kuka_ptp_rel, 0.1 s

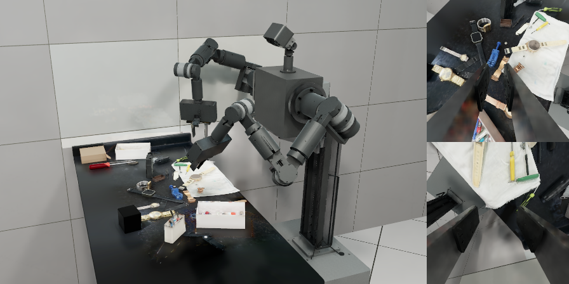R joints 18 99 143 51 -51 83 -7, 357 -132 154, -9 -14 -99, 82 -58 0, 50. L joints -134 -78 123 -108 -51 98 7, 483 200 150, 28 -54 -80, -88 -47 1, 17. Camera 946 1680 811, -32 -88 -34, -94 34 0

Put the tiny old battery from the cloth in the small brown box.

R: GRIP(50.4)
L: GRIP(16.0)
